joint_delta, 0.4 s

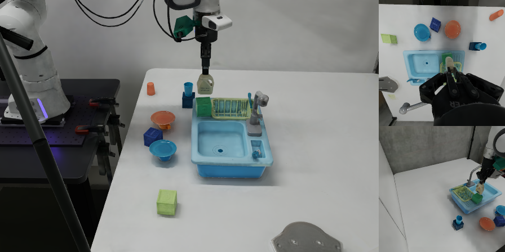R joints 3 14 3 -122 -1 136 9, 568 59 282, 0 1 -100, 3 100 1, 15. Camera 536 -1041 846, -2 81 -59, 100 2 0

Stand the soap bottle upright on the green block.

R500516499493499522500485
